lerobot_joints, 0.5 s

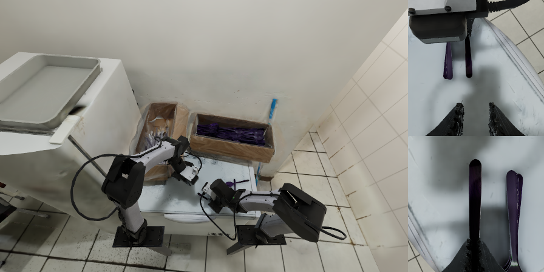R joints 52 81 20 1 -5 -1, 158 -49 52, 25 44 -86, 82 -58 -6, 6. L joints -28 102 71 -64 33 101, 216 52 151, -34 -43 -84, -78 62 0, 23. Camera -116 12 940, 62 -3 -79, -1 -100 3
{"right_j1.pos": 52.1, "right_j2.pos": 80.6, "right_j3.pos": 20.0, "right_j4.pos": 1.1, "right_j5.pos": -4.7, "right_j6.pos": -0.8, "right_grip.pos": 7, "left_j1.pos": -28.1, "left_j2.pos": 102.4, "left_j3.pos": 71.0, "left_j4.pos": -64.2, "left_j5.pos": 32.6, "left_j6.pos": 101.3, "left_grip.pos": 25}

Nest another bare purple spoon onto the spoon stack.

{"right_j1.pos": 52.0, "right_j2.pos": 80.4, "right_j3.pos": 18.6, "right_j4.pos": 3.8, "right_j5.pos": -2.4, "right_j6.pos": 0.6, "right_grip.pos": 0, "left_j1.pos": -28.1, "left_j2.pos": 102.4, "left_j3.pos": 70.9, "left_j4.pos": -64.2, "left_j5.pos": 32.6, "left_j6.pos": 101.3, "left_grip.pos": 25}
